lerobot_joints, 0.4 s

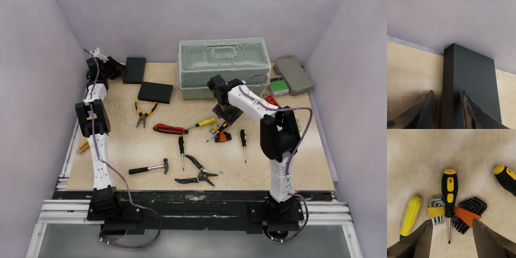R joints 31 118 96 -61 22 74, 374 -134 85, 26 -27 -93, -72 -69 0, 49. L joints 14 165 136 9 28 -31, 714 383 31, 91 -25 -33, 0 -79 61, 36. Camera -159 14 975, 48 -1 -88, 0 -100 1
{"right_j1.pos": 30.6, "right_j2.pos": 118.3, "right_j3.pos": 96.1, "right_j4.pos": -60.9, "right_j5.pos": 22.5, "right_j6.pos": 73.9, "right_grip.pos": 53, "left_j1.pos": 13.7, "left_j2.pos": 165.2, "left_j3.pos": 136.5, "left_j4.pos": 8.8, "left_j5.pos": 28.1, "left_j6.pos": -30.8, "left_grip.pos": 39}

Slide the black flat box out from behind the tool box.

{"right_j1.pos": 30.6, "right_j2.pos": 118.3, "right_j3.pos": 96.1, "right_j4.pos": -60.9, "right_j5.pos": 22.5, "right_j6.pos": 73.9, "right_grip.pos": 54, "left_j1.pos": 13.2, "left_j2.pos": 159.7, "left_j3.pos": 130.2, "left_j4.pos": 10.1, "left_j5.pos": 27.8, "left_j6.pos": -27.7, "left_grip.pos": 44}
